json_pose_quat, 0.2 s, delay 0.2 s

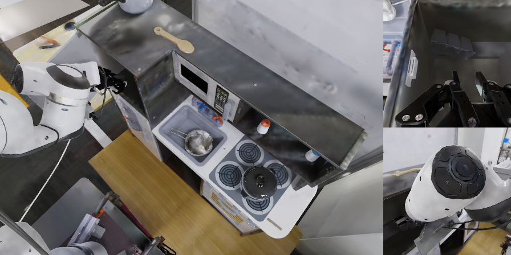R 528 299 241, 72 -5 -69, 6 100 -1, 32. Camera 272 -244 952, 34 29 -89, 65 -76 0
{"arm": {"position": [0.528, 0.299, 0.241], "rotation": [0.394, 0.024, 0.919, -0.015], "gripper": 0.032}}

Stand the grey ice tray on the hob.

{"arm": {"position": [0.566, 0.329, 0.198], "rotation": [0.447, 0.041, 0.893, -0.017], "gripper": 0.033}}
